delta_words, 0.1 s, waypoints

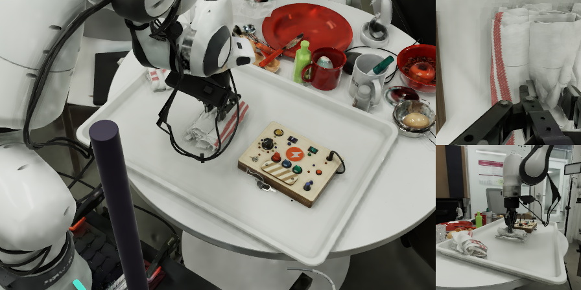R -3 974 925, 2 100 0, -84 2 54, 24. Camera 1024, 0 76 65, 100 0 0

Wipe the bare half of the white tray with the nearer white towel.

R right 4 away 4 tipaway 1 tipleft 1 open 40
